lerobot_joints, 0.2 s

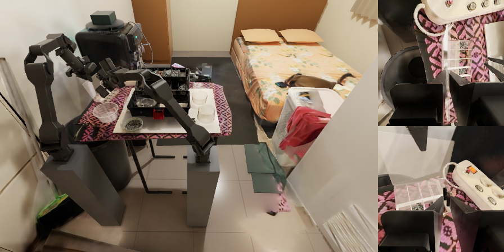R joints 53 145 124 -14 8 -13, 433 218 69, 60 57 -57, 78 -57 26, 8. L joints 10 127 120 -78 20 21, 450 331 92, 13 -32 -94, -23 -93 28, 1. Camera -462 -249 628, 71 0 -70, 1 -100 0
{"right_j1.pos": 52.8, "right_j2.pos": 144.7, "right_j3.pos": 124.4, "right_j4.pos": -14.4, "right_j5.pos": 7.7, "right_j6.pos": -13.3, "right_grip.pos": 9, "left_j1.pos": 9.9, "left_j2.pos": 127.2, "left_j3.pos": 120.2, "left_j4.pos": -78.5, "left_j5.pos": 19.8, "left_j6.pos": 21.4, "left_grip.pos": 1}

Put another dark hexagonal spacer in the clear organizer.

{"right_j1.pos": 52.8, "right_j2.pos": 145.6, "right_j3.pos": 125.0, "right_j4.pos": -14.0, "right_j5.pos": 8.0, "right_j6.pos": -13.5, "right_grip.pos": 0, "left_j1.pos": 9.9, "left_j2.pos": 127.2, "left_j3.pos": 120.2, "left_j4.pos": -78.5, "left_j5.pos": 19.8, "left_j6.pos": 21.4, "left_grip.pos": 0}
